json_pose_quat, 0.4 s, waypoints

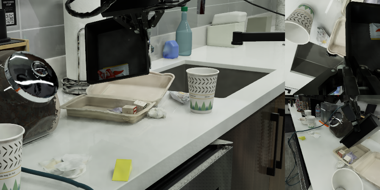R 604 463 214, 56 -9 -82, -6 99 -15, 8. Camera -592 232 366, 95 19 -25, 19 -98 0
{"arm": {"position": [0.604, 0.463, 0.214], "rotation": [0.292, -0.048, 0.953, -0.062], "gripper": 0.008}}

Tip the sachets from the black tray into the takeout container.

{"arm": {"position": [0.619, 0.471, 0.219], "rotation": [0.323, -0.044, 0.942, -0.077], "gripper": 0.000}}
